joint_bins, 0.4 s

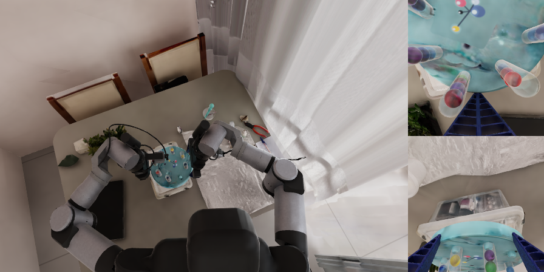R joints -82 -27 61 -71 -87 74 52, 410 72 165, -4 31 -95, -100 -10 0, 103. L joints -48 65 -32 -100 80 89 133, 391 247 165, 4 -21 -98, -99 -13 -2, 2. Camera 69 1 1330, 37 0 -93, -4 -100 -2

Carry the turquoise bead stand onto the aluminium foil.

137 109 129 97 134 125 149 255 121 120 123 124 122 130 121 3
